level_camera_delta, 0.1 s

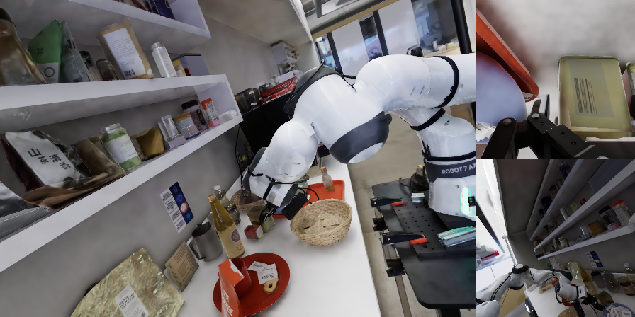R -62 500 984, -49 73 47, -69 1 -73, 82. Camera 552, -8 20 98, 93 37 0

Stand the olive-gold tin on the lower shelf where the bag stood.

R499499498500500500499
